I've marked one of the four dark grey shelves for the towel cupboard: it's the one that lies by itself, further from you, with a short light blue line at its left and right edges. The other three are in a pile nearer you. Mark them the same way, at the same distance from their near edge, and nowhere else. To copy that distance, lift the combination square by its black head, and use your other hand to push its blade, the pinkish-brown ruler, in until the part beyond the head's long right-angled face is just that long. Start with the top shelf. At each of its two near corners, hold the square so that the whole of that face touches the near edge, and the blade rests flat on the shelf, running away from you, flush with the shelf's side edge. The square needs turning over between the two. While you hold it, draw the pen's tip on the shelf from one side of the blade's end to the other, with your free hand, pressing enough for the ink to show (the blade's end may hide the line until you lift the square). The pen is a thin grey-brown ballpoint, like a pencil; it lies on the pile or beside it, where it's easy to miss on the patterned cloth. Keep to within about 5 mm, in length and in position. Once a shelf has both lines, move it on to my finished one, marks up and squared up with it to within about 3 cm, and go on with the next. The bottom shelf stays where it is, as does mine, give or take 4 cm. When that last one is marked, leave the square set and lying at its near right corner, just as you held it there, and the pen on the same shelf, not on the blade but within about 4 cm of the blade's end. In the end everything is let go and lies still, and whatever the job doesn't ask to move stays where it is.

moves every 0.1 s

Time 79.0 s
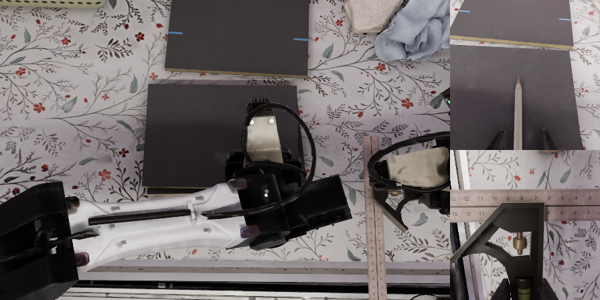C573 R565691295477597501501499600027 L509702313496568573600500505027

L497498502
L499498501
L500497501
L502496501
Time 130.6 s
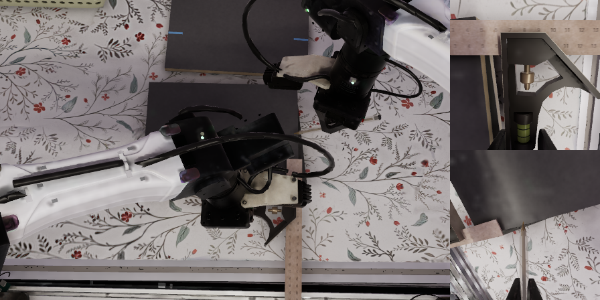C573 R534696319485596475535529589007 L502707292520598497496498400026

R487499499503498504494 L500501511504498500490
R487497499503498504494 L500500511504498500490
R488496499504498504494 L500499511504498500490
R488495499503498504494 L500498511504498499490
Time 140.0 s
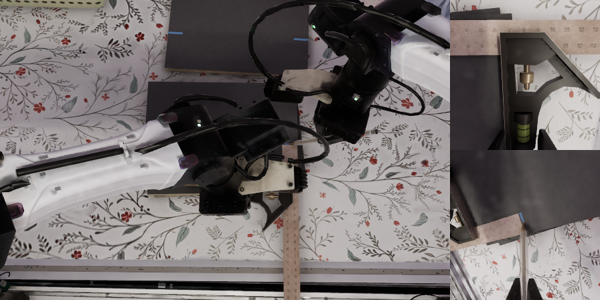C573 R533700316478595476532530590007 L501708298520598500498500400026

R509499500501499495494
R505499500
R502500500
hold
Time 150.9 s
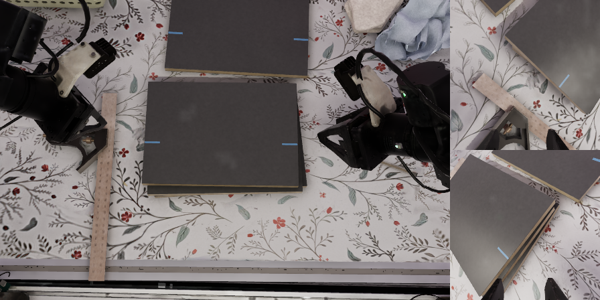C573 R535699320436570532571537560039 L448697324545588512566476429041

R488494515488522501500 L526496505495472485500
R488495515488522501500 L526496506495472485500
R488495514488522501500 L525496507496472485500
R489496515489523501500 L525496508496472486500
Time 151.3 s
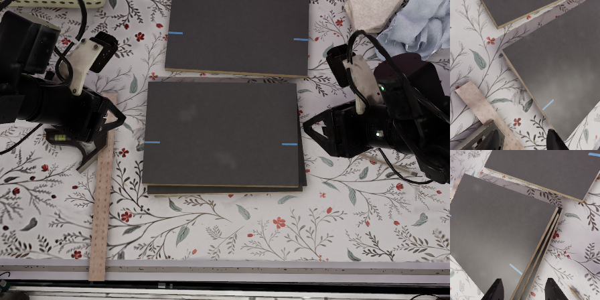C573 R529697322439572533578546543039 L455696324551584519578465448041

R489496514489523501500 L523496509496471487500
R489500514489522501500 L523496510497471487500
R488503513489521501500 L522497511497470487500
R492508511493516500500 L518503510498474489500
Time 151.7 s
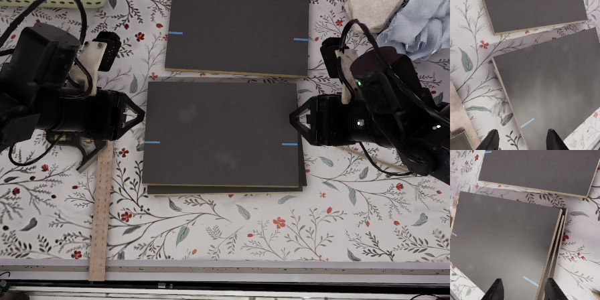C573 R525697324442575533582552524039 L462696324553580527584455469041

R495510508496512499500 L515507510499479491500
R498510507499509498500 L511509509500483493500
R499505508501507499500 L506509509501488495500
R499504509502505499500 L504512507501492497500
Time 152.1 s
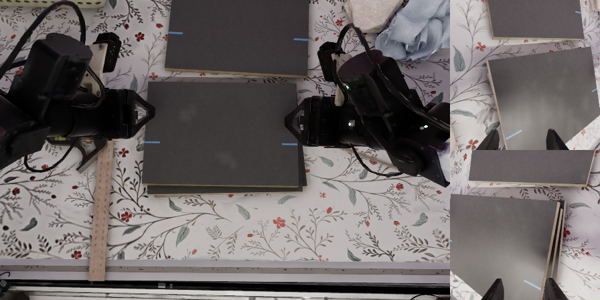C573 R524700323444577532583553517039 L465696325554577533584449480041

R499505509503504499500 L502515505501495498500
R499507508503503498500 L502518503501496499500
R499509507503503498500 L502519502501497500500
R499509506503503498500 L503518502
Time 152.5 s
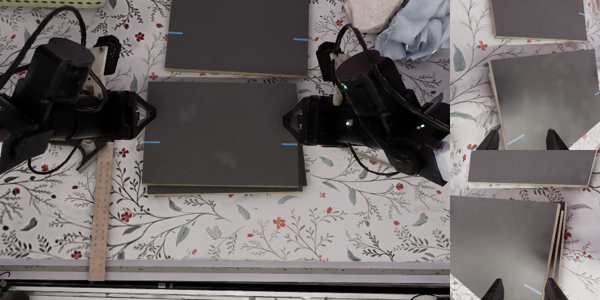C573 R523701324444576533583554516039 L466699325554577533584449482041

R500508505504503498500 L503515503
R501507504503503498500 L502512502
R502507504503503497500 L501510502
R503506505503503497500 L501509502
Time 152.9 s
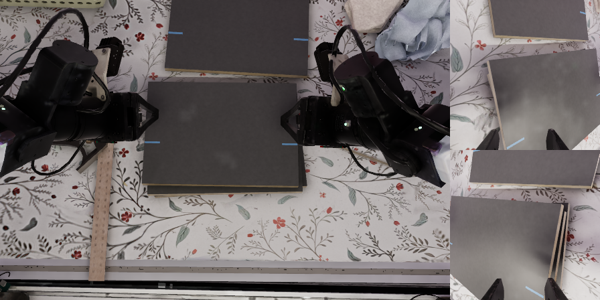C573 R522701324444576533582554517039 L466700325555577533584448482041

R503506504503503497500 L501509502
R503506504502503497500 L500509502
R503506503502503497500 L500508502
R503505503 L500505502
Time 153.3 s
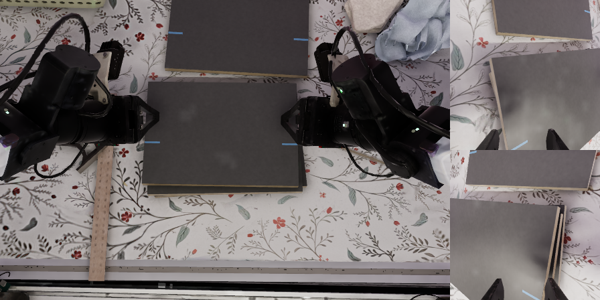C573 R523702325446576535584552516039 L466702325554577534584449483041

R502502502 L501501503
L501499502
hold
hold
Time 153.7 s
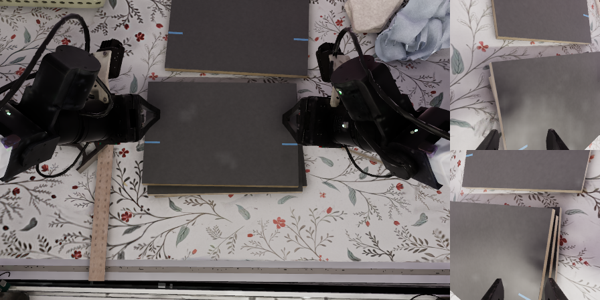C573 R523702325447576537585551516039 L466702326554576536584448483041

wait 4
R499503498499499500500 L500504498
R499507497498499499500 L499508496498501501500
R499507497 L499508497
R499509497497499499500 L500508497498501501500
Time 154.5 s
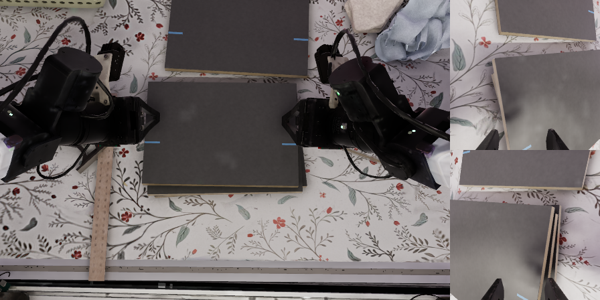C573 R523704325448577536585551515039 L466704325553577534585449484041

R499508497497499499500 L500507497498501501500
R499508497 L500507497
R499508496497498499500 L501508496498501501500
R498508496497498499500 L501508496498501502500
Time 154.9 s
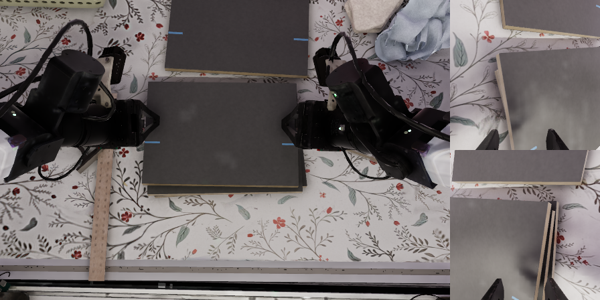C573 R523706325449578535586550515039 L466706324552579533585450484041

R498508496497498499500 L501507496
R498506496 L501504498
R498502497
R498500498
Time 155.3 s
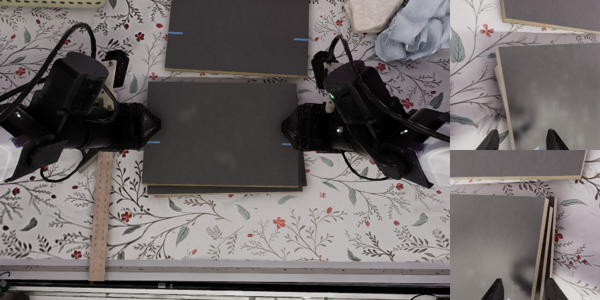C573 R523708324449580533586549514039 L466708324552580531586451484041

R498500498
R498500498
R499500498
hold
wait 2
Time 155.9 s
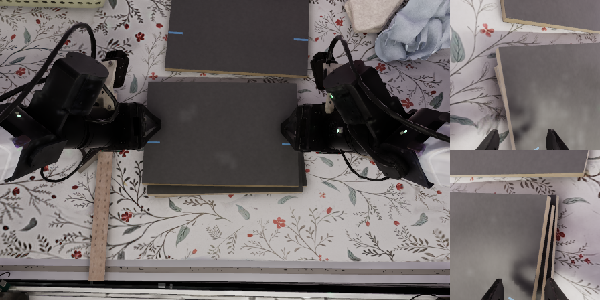C573 R523708324449580532586549514039 L466708324552580531586451484041

hold
hold
hold
R499499501
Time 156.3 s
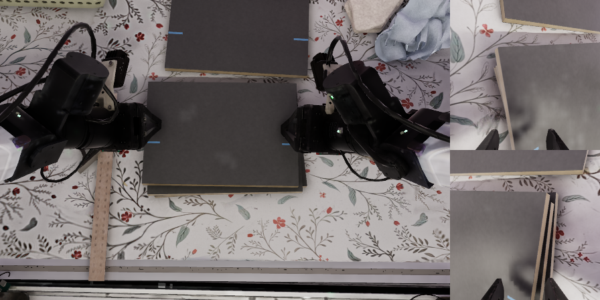C573 R523708323449580532586549514039 L466708324552580531585451484041

R497499500 L502500498500501500500
R495498498501499500500 L503501496499502500500
R493498496501498500500 L505501494
R493498495 L506500494500503500500
R493498496501498501500 L506500493500503500500
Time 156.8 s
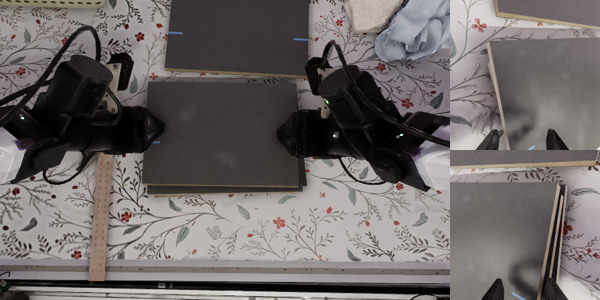C573 R522708321448580530586549516039 L468708322552580530585451483041

R493497496501498501500 L506500493
R495498498 L503500495
R497498500 L501499498
R498498501
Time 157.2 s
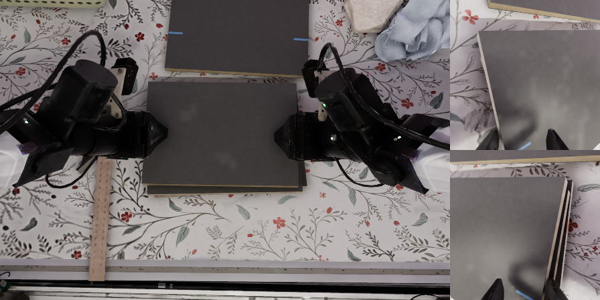C573 R521708320448580530586549517039 L469708321552580529585451481041

R498498501 L501498501
R498498501 L501498501
R498498501 L501498501
R498498501 L501498501
R498498501 L500498501
R498498501 L500498501
R498498501 L501498501
R498498501 L501498501
R498498501 L501498500
R498498501 L501498500
R498498501 L500498501
R498498501
R498498501
R498498501 L501498500
R498498501
R498498501
R499498501
R499498501
R499498501
R499498501
R499498501
R499498501
R493493501501498503500 L506494500501502497500
R488489501502497506500 L512489500502504495500
R482485501503496508500 L517485500502505492500
R477480501504494510500 L522480500503507490500
R475474501504494511500 L523473500504507489500
R473467501505493512500 L525466501504507488500
R473459502505493513500 L525458501505507488500
R473451503505494513500 L527449503506508487500
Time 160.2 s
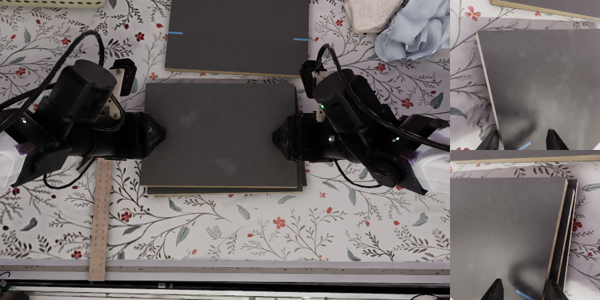C573 R520708320448580530585549518040 L468707320552581528586452482041

R476444510506495513500 L528445512507507486500
R479439515506495513500 L530444520507507486500
R481444527507495514500 L532451533507508486500
R483451537507495513500 L534457543508509486500
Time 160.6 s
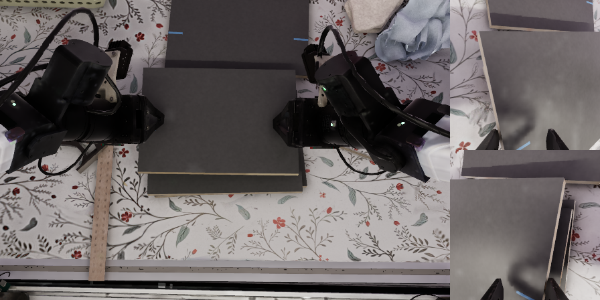C573 R520701325448579533585549517040 L468699325551580531586451483041

R484460543506494512500 L536468549507511487500
R484470543504492511500 L536479547504513488500
R482480529501490510500 L534483530503514489500
R483484526500490509500 L536481528503515488500
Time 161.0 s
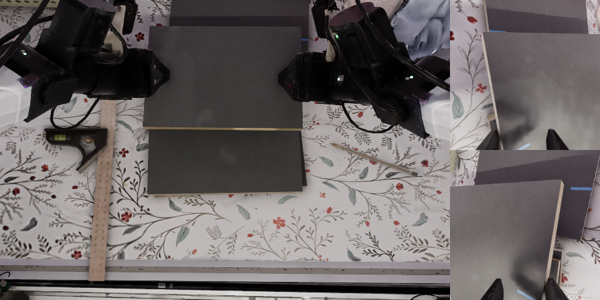C573 R522697340447576537585550516040 L470698341551580533586452483041

R484483526500490508500 L536479529503515488500
R483482522501490508500 L536478526503514488500
R484482526501490509500 L537478531504514487500
R484484526500490509500 L537479530503515488500
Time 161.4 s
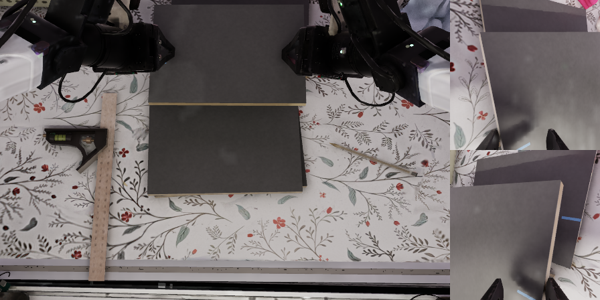C573 R523696351448576538585550516040 L471698351550580532586453482041

R482485521499490508500 L536480525503515488500
R483485525500490508500 L537480529503515487500
R482485521499490508500 L537481524502515487500
R482485518499490508500 L537481521502515488500
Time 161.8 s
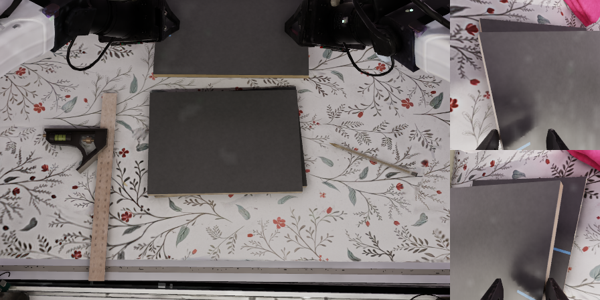C573 R525696363449576539586549516040 L473698363551580532586453481041

R482490515499490509500 L537485518502515487500
R480494507498489509500 L535490510501515488500
R479496503498489508500 L535492506501514488500
R478498499498489508500 L534494501501514488500
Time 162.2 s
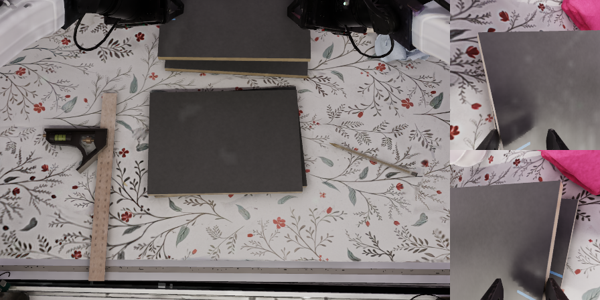C573 R526698369449577539586549515040 L474699370551580531586453480041

R478497495498489509500 L533494497502514487500
R477495493499490509500 L533492496502514487500
R477491493500490509500 L533489496503513487500
R477491494501491509500 L533490497503513487500
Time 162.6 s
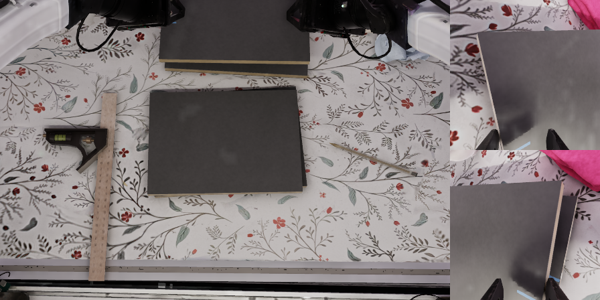C573 R526702369449578537586549515040 L474702370551581529586453480041

R477492495501491510500 L533490498504513487500
R477494496501491510500 L534491498504513486500
R478496496501491510500 L534492499505513486500
R478494495501491510500 L534489498505513486500
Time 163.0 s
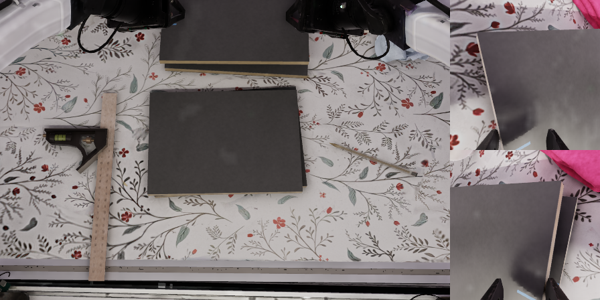C573 R526703370449577538586549515040 L474704370550581529586453481041

R478492494501491510500 L534487497505513486500
R478490493501490509500 L534486496504513486500
R477490492500490509500 L534486495504513487500
R477491491500490509500 L534487495504513487500
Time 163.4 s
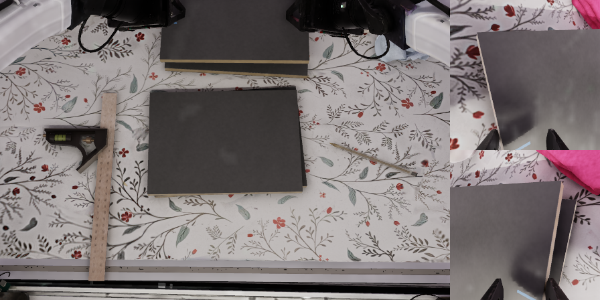C573 R526703371449577538586549515040 L474704371551581530586453480041

R477490491500491509500 L533486495504513487500
R477489491500491509500 L533486495504513487500
R478489492500491509500 L533486495504513487500
R479493490500491509500 L536489493504513487500
R479497489500491509500 L539493491504514487500
R480501487500491509500 L540497491504514487500
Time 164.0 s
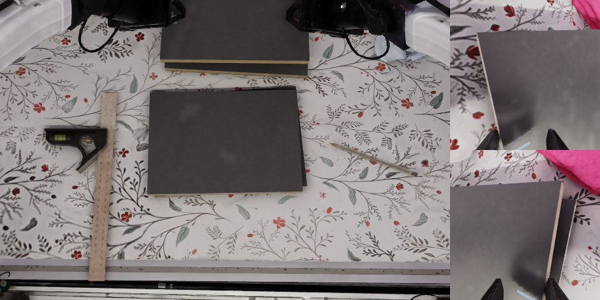C573 R526704371449577538586549515040 L474705371551581530586453480041

R481504485500491509500 L541500490504514487500
R482506484500490509500 L541502489503514487500
R482505484500490509500 L541503488503513487500
R481504486500491509500 L540503487503513487500
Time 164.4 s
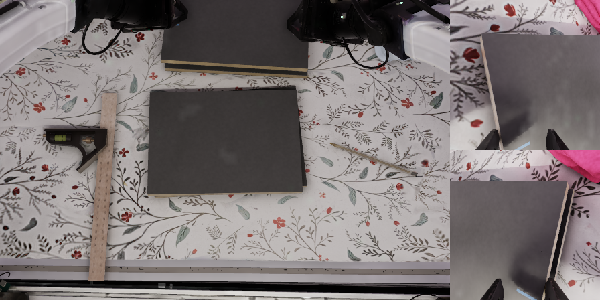C573 R527708369449577538586549516040 L475708372551580531586453479041

R480502488500491509500 L539502487502513488500
R480501490500491509500 L539501487502513488500
R480501490500491509500 L538501487502513488500
R480502490500491509500 L538500487502513488500
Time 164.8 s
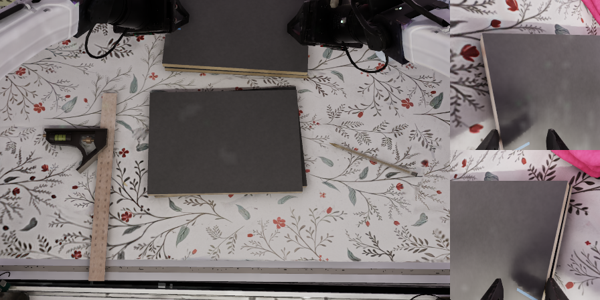C573 R527710369448577538585550516040 L475710372552580530586453479041

R479504490500491509500 L538500487502513488500
R479502489499491509500 L538499487502513488500
R479501489499491508500 L538497487502513488500
R479501487498491508500 L538497486502513488500
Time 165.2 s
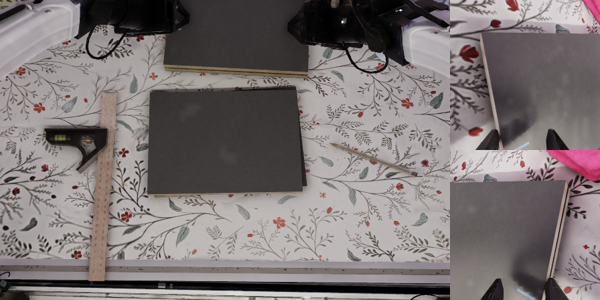C573 R527711369448576539585550516040 L475711372552580531585453479041

R478501486498491508500 L537497486502513488500
R478502486498491508500 L537497486502513488500
R478501486498490508500 L537497486502513488500
R478501486498490508500 L537497485501513488500
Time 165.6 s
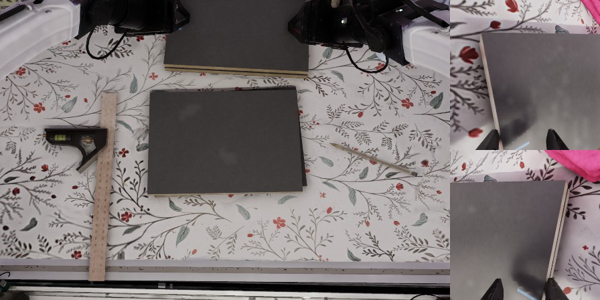C573 R527711370448576539585550516040 L475711372552579531585452479041

R478501486498490508500 L537498485501513489500
R484501489497492506500 L528497489500511490500
R489500492495494503500 L518496493500509492500
R495499496494496501500 L511497496499507495500
R500498499492498499500 L503497498498506497500
R505496499493498499500 L497496500497505498500
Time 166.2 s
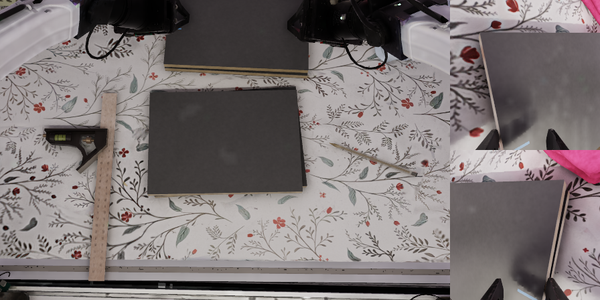C573 R527710371449577538586549515040 L475711372552580531585453479041

R510494498494499498500 L491495502497504499500
R515493496494499499500 L488493502497503499500
R518494494494499498500 L486492501498504499500
R518486493495499498500 L486483500498503499500
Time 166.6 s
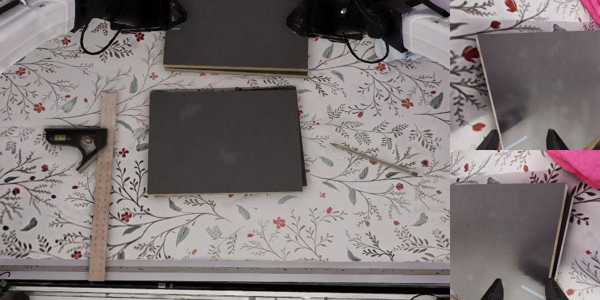C573 R527709371448577536585550516040 L474709372553580528585452478041

R518477493495500498500 L486472500
R518467492496500498500 L487461499500504500500
R518458491497500498500 L488453496502505500500
R519459486500497498500 L484457489503510502500
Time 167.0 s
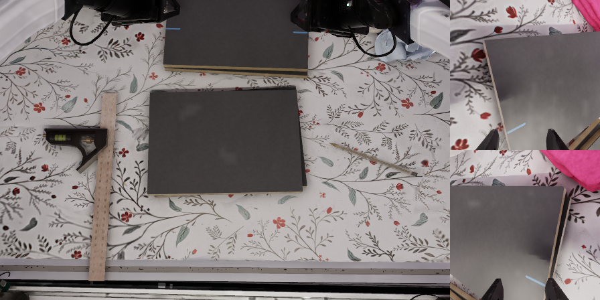C573 R528703371447578534585550516040 L472702372553581526585452477041

R520464482501495497500 L480466482504514504500
R523478473503492496488 L475480475504519506511
R525493464503490494488 L471492469505523508511
R528505456504486493493 L469501463504526510508
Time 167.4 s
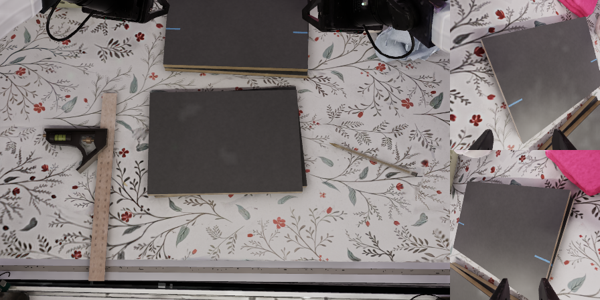C573 R531696365445576535584548526028 L467695367553582523582458461051

R526506457508484493500 L468506460504527511500
R525504459511482494500 L469505461504528511500
R524501460513482495500 L469505460505529511500
R523499461514481495500 L469503460505529510500
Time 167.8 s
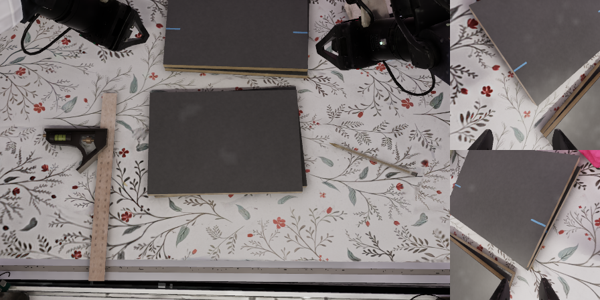C573 R536698353443575533580541544028 L459696357548586516574469440051

R523500461514481495500 L468504460505529510500
R522501461514481495500 L468504460504528510500
R522504460514481495500 L468505460504528511500
R521505459513480495500 L467506460504528511500
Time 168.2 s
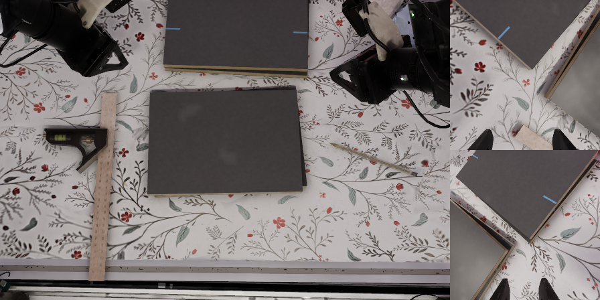C573 R540698342439572534571530564028 L453696347545589509559479422051

R521506458513480495500 L466507459504528512500
R521506458513480495500 L465508460504528512500
R521507457512480495500 L464508460504528513500
R520508456512480495500 L464508460504528513500
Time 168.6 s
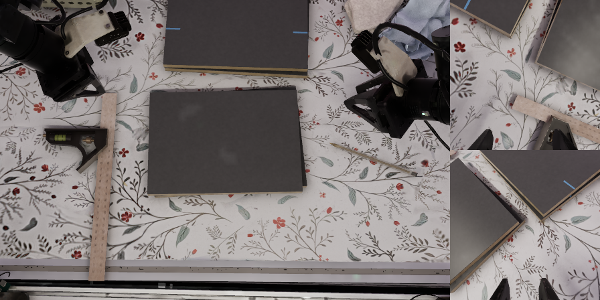C573 R545698332435569533558517579028 L446697338538592506538490408051

R520510455511480495500 L464508459504528513500
R519513455510481495500 L464509459503527513500
R518516457509482495500 L465511460503527513500
R514514468505487496500 L472510469501520510500
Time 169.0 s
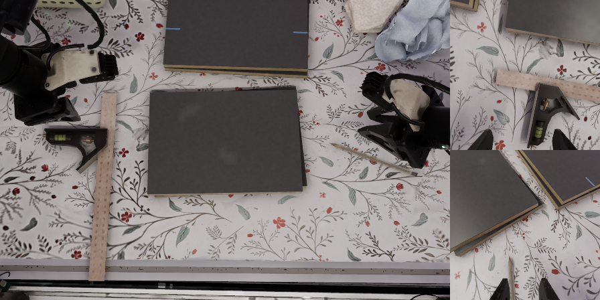C573 R549700322432567531544503590028 L439697328530595505516500401051

R512518474502490497500 L476515474499517509500
R510521479500493497500 L478519478498514508500
R510522479498495498500 L480519480497511507500
R509523481497497498500 L484519485498507505500
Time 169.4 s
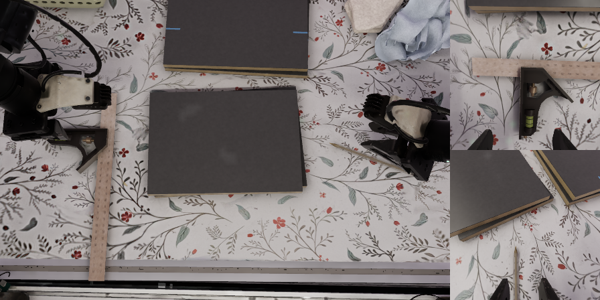C573 R550703318431566530537497593028 L435701323525597502503501400051

R508521486496498499500 L488516491499504503500
R507522488495499499500 L490516493499503502500
R507523488493500499500 L491516493498502502500
R508524486492500498500 L491515494497501502500
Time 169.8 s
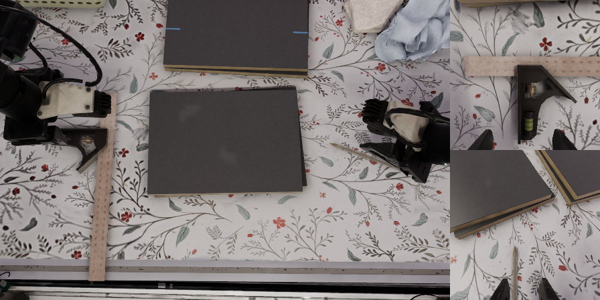C573 R550705319430565530536495593028 L434704323524597503500503400051

R508523485492500498500 L491516494497501502500
R508523485493500498500 L491517493496501503500
R508523485492500499500 L490517491495501503500
R508520485492500499500 L490516491495501503500
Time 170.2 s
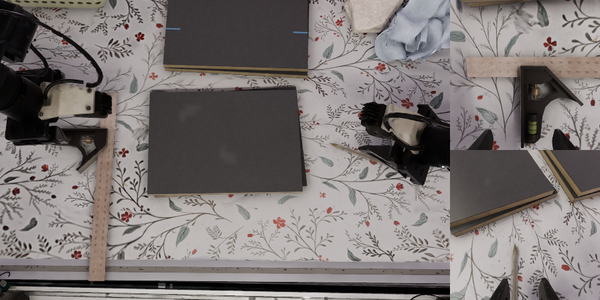C573 R550708319430565530536495593028 L434705324525597505500505400051

R508517486492500499500 L491515490494500503500
R508515485492501498500 L490514489494500503500
R509515485492501498500 L490513489494500503500
R509516484491501498500 L490513489493500503500
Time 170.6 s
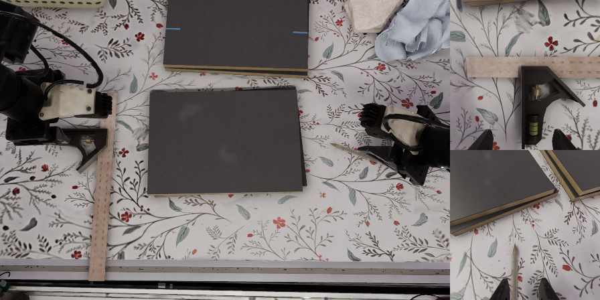C573 R551708318430565530536495593028 L434706324524597505500506400051

R508514486492501498500 L491513489493500503500
R505510489494500499500 L492511490494500502500
R502506492496499499500 L493509490495501502500
R501504495497499500500 L496504492496501501500
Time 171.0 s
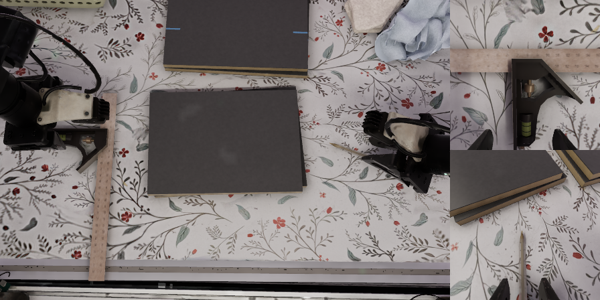C573 R552711315431568527536499593028 L432709322523597501500501400051

R501502497 L498501496
hold
hold
L501498502
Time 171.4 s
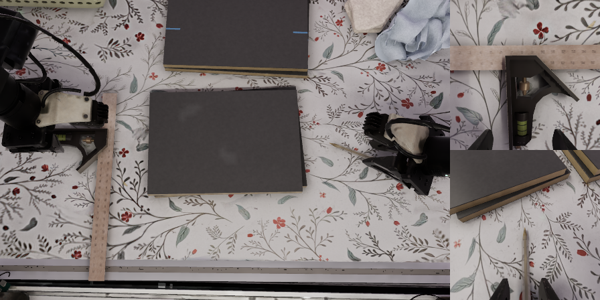C573 R553712315431568526536501593028 L432709321522597500499500400052

L502498502
L502498502
L502498503
L502498503
L502498503
L502498503
L502498503
L501498502
L501498501
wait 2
R500504501501501500495 L501505500500499500494
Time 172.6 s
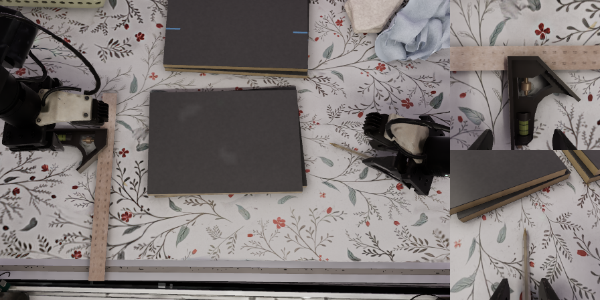C573 R553712315431568526536501593028 L432709322522597500499500400051

R500508501501501500495 L501509500500499500494
R501511501 L500512499500499500495
R501511502 L500514498
R500509504 L500515497
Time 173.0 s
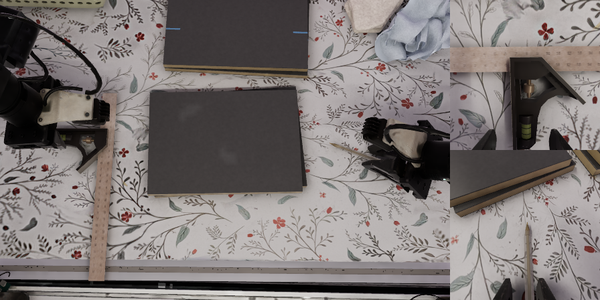C573 R553715314431568525536501593024 L432710322523597501499501400046

R500508505 L499517496
R500508504 L499517495
R500508503 L499516496
R500504503 L499513496
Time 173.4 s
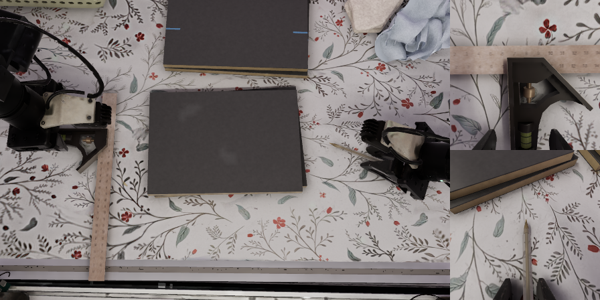C573 R553717314431568526536501593024 L432713322523597500499501400046

R500502503 L499510496
R501502501 L499508495
R501502501 L498508494
R501502501 L498508494
